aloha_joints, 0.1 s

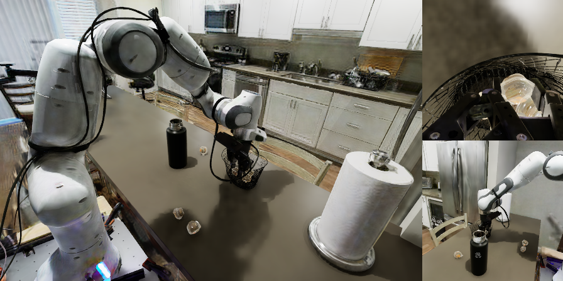R joints -4 20 -4 -115 2 130 0, 570 -77 51, -10 2 -100, 16 99 0, 41. Camera -15 -498 594, 62 62 -48, 72 -70 4
[-0.073, 0.354, -0.064, -2.013, 0.028, 2.270, 0.004, 0.46]

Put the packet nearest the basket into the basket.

[-0.074, 0.354, -0.064, -2.013, 0.028, 2.270, 0.004, 0.49]
